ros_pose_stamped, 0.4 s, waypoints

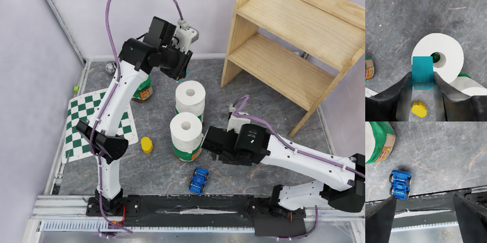R 132 -108 205, 51 -3 -86, -13 -99 -4, 77. L 388 43 318, 51 -48 -71, -68 -73 1, 25. Camera -161 11 951, 49 3 -87, 1 -100 -3
right_pose: {position: {x: 0.1324, y: -0.1082, z: 0.2047}, orientation: {x: -0.961, y: 0.066, z: -0.267, w: 0.004}}
right_gripper: {position: 0.0771}
left_pose: {position: {x: 0.3883, y: 0.0432, z: 0.3180}, orientation: {x: 0.862, y: -0.336, z: 0.351, w: 0.143}}
left_gripper: {position: 0.0250}

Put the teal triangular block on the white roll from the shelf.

right_pose: {position: {x: 0.0694, y: -0.0225, z: 0.1087}, orientation: {x: -0.954, y: 0.161, z: -0.246, w: -0.052}}
left_pose: {position: {x: 0.4826, y: 0.1950, z: 0.3095}, orientation: {x: 0.900, y: -0.162, z: 0.399, w: 0.066}}
left_gripper: {position: 0.0000}
